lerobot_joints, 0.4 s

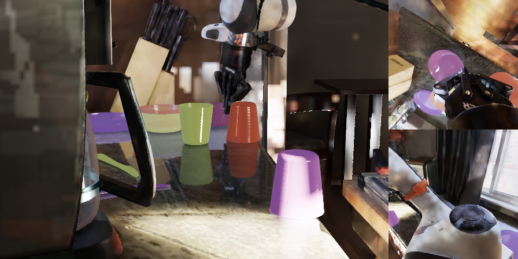R joints -7 8 -40 -139 9 159 -84, 365 -411 49, 11 -21 -97, -49 84 -24, 2. Camera 479 1007 271, -2 -98 -19, -100 2 0
{"j1.pos": -6.9, "j2.pos": 8.1, "j3.pos": -39.8, "j4.pos": -138.9, "j5.pos": 8.8, "j6.pos": 159.3, "j7.pos": -84.2, "grip.pos": 3}

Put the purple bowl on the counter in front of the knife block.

{"j1.pos": -7.8, "j2.pos": 9.3, "j3.pos": -39.3, "j4.pos": -139.1, "j5.pos": 8.5, "j6.pos": 162.4, "j7.pos": -84.0, "grip.pos": 0}
